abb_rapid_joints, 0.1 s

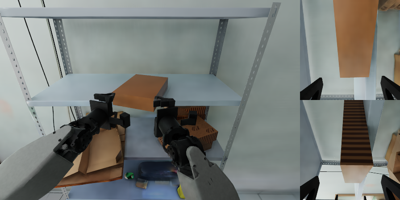R joints -21 -5 30 122 -91 18 -50, 606 33 386, 96 28 0, 0 0 -100, 85. L joints 29 55 -28 -123 -36 27 25, 645 203 383, 96 -28 -4, -4 2 -100, 80. Torso joints -39. Base. Head 0 28. Camera 147 61 664, 88 0 -47, 0 -100 0
T_ROB_R: MoveAbsJ [-21.0,-4.5,30.1,122.4,-91.0,17.5,-49.7], vmax, fine, tool0;
T_ROB_R: g_MoveTo 84.9;
T_ROB_L: MoveAbsJ [28.6,55.0,-28.2,-122.7,-35.5,27.3,25.2], vmax, fine, tool0;
T_ROB_L: g_MoveTo 79.6;
Set_torso [-38.9];
Set_base [0.0,0.0,0.0];
Set_head [0.0,27.9];

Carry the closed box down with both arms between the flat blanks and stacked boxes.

T_ROB_R: MoveAbsJ [-20.6,-4.5,30.9,122.8,-89.5,18.5,-49.7], vmax, fine, tool0;
T_ROB_R: g_MoveTo 83.8;
T_ROB_L: MoveAbsJ [27.8,55.0,-27.3,-122.6,-35.5,26.9,25.0], vmax, fine, tool0;
T_ROB_L: g_MoveTo 79.4;
Set_head [0.0,27.8];
